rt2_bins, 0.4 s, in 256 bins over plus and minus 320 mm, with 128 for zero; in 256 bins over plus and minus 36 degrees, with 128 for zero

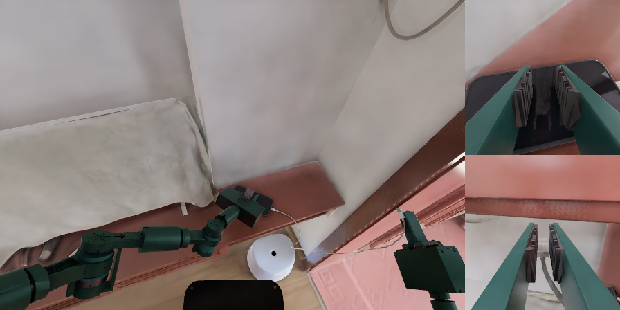R 282 -463 264, 99 4 17, 17 -1 -99, 12. L 468 -80 37, 64 -44 -63, -57 -82 -1, 23. Base. Camera 63 -3 832, 61 0 -79, -1 -100 -1

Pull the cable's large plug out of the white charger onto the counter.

0 159 168 150 132 85 128 255 128 128 129 128 126 126 187 128 128 128
